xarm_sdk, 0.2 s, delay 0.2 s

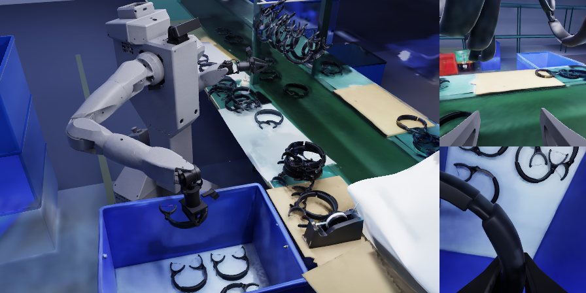R 578 -522 70, 14 -4 -99, 92 -36 14, 21. L 296 495 287, 78 63 6, 63 -78 0, 57. Camera 1239 -1330 1128, -47 68 -56, 83 56 0
right.set_servo_cartesian([578.4, -522.4, 69.9, 171.7, -0.7, 68.9])
right.set_gripper_position(197)
left.set_servo_cartesian([296.4, 494.5, 287.4, -0.8, -86.3, -140.4])
left.set_gripper_position(535)

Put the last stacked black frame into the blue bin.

right.set_servo_cartesian([534.2, -612.4, -13.6, 171.4, -0.1, 60.0])
right.set_gripper_position(0)
left.set_servo_cartesian([296.2, 494.7, 287.3, -0.8, -86.3, -140.3])
left.set_gripper_position(543)
